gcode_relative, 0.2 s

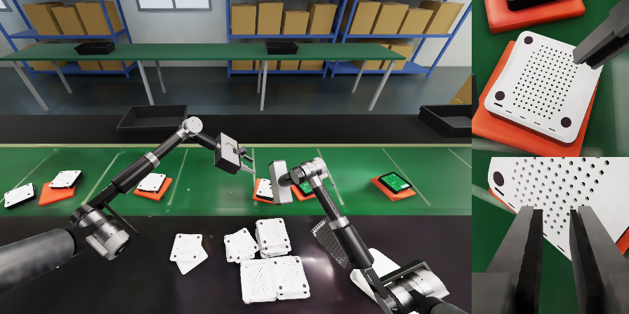R 702 -150 102, 56 8 -82, -82 -12 -57, 9. L 727 -61 199, 6 -78 -62, -100 -7 -1, 58. Base. Head 0 42. Camera 144 -1 771, 74 0 -67, 0 -100 0

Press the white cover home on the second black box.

T1 G91 G1 X10.2 Y-8.5 Z3.0 A0.2 B-0.1 C12.0 S7.2
T2 G91 G1 X0.0 Y0.0 Z0.0 A0.0 B0.0 C0.0 S58.2
